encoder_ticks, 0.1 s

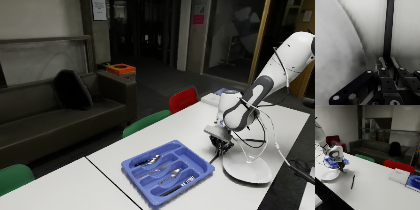R joints -12 29 4 -128 -3 157 84, 534 -74 22, 0 0 -100, 100 0 0, 11. Camera 205 782 668, 61 -68 -41, -73 -68 3
1914,2381,2090,595,2018,3839,3007,11

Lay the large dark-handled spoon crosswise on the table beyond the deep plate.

1921,2385,2086,599,2018,3839,3008,0
